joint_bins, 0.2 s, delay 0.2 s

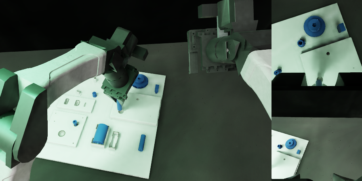R joints 0 72 71 -43 -1 1, 330 -249 215, 72 1 -69, 0 -100 -2, 70. L joints -37 119 99 -48 0 -1, 356 -20 70, 30 -23 -93, -60 -80 1, 13. Camera -121 -8 717, 62 -8 -78, -13 -99 0

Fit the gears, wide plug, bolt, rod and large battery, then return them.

128 128 128 128 128 128 239 128 128 128 128 128 128 0
